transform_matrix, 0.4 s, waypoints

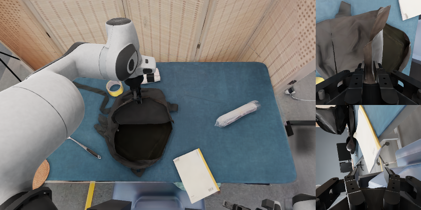R 153 -292 41, 28 91 -31, -13 -28 -95, 50. L 527 123 242, -23 -9 -97, -96 -16 24, 15. Camera 216 2 888, 41 5 -91, 10 -99 -1
right matrix: 0.952 -0.126 0.279 0.153 -0.304 -0.281 0.910 -0.292 -0.036 -0.951 -0.306 0.041; gripper: 0.050
left matrix: 0.173 -0.958 -0.229 0.527 -0.984 -0.156 -0.092 0.123 0.053 0.241 -0.969 0.242; gripper: 0.015

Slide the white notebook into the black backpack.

right matrix: 0.953 -0.087 0.289 0.162 -0.302 -0.262 0.917 -0.295 -0.003 -0.961 -0.276 0.040
left matrix: 0.172 -0.959 -0.225 0.525 -0.984 -0.155 -0.092 0.124 0.053 0.237 -0.970 0.243; gripper: 0.000
